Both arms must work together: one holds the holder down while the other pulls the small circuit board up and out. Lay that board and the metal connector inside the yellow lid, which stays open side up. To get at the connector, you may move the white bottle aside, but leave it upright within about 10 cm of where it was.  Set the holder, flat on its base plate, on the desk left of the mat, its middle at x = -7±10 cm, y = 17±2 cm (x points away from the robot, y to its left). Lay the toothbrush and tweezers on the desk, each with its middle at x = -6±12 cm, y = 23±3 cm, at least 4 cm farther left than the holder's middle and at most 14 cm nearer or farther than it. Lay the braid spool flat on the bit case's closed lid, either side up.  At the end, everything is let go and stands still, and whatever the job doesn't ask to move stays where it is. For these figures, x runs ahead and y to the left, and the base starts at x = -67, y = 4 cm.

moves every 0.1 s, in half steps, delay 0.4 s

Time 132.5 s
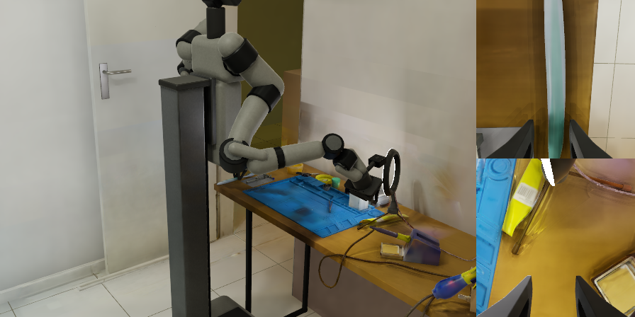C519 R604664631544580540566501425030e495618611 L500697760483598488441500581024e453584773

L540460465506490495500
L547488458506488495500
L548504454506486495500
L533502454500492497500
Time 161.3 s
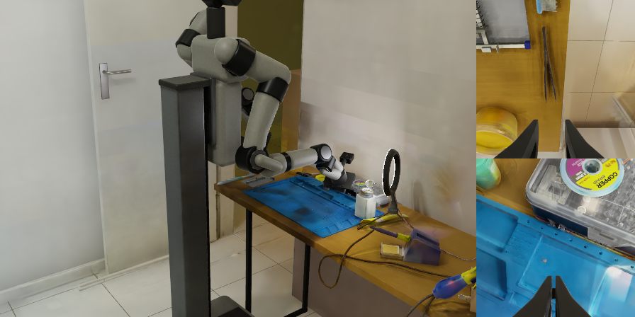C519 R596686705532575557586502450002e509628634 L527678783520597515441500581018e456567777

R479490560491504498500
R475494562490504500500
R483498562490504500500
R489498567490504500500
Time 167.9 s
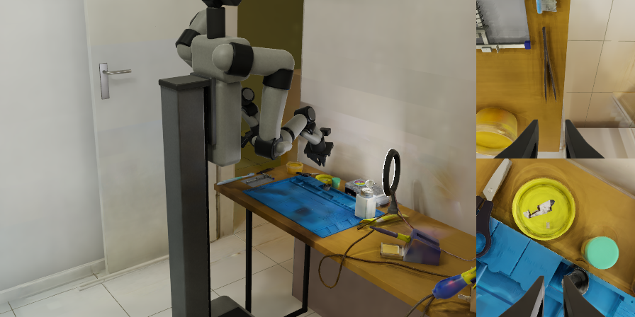C519 R583675741526588539589494455013e523626658 L527678783520597515441500581018e456567777

done
